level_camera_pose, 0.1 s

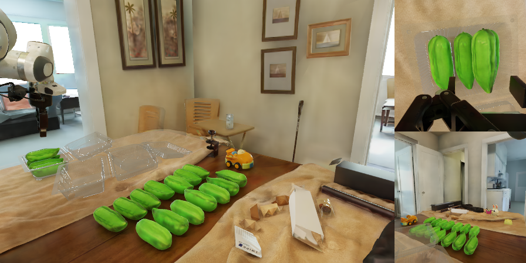R -631 258 965, -20 98 6, -57 -16 80, 70. Camera 435, 0 27 96, 100 2 0
R342564491480598506443484580070

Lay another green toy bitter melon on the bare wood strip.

R341568494483599504440487579071
